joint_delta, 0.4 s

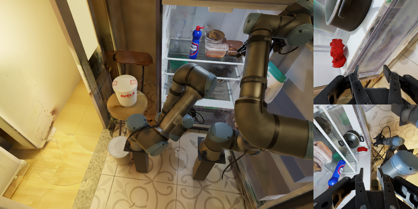R joints -99 -63 -91 -106 120 99, 298 -271 859, 21 47 -86, -95 29 -7, 36. L joints -130 -149 -143 59 127 26, 343 -18 264, 75 17 -64, -49 -52 -70, 60. Camera -538 38 1384, 64 9 -77, 14 -99 0

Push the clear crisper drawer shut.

done
